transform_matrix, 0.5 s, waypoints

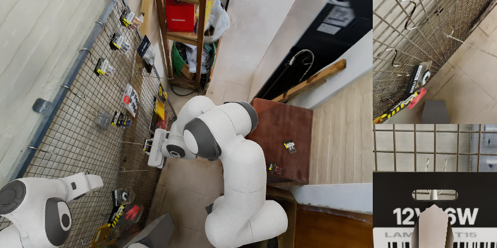R 464 -12 195, 56 77 -31, 81 -59 0, 40. L 321 233 501, -2 0 -100, 1 -100 0, 78. Camera 169 -118 1219, 29 -13 -95, -44 -90 -2
right matrix: 0.184 0.806 0.562 0.464 0.250 -0.592 0.766 -0.012 0.950 0.000 -0.311 0.195; gripper: 0.040
left matrix: 1.000 0.009 -0.016 0.321 0.009 -1.000 0.004 0.233 -0.015 -0.004 -1.000 0.501; gripper: 0.078

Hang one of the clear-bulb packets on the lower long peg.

right matrix: 0.187 0.805 0.563 0.464 0.255 -0.593 0.763 -0.012 0.949 0.001 -0.316 0.194; gripper: 0.038
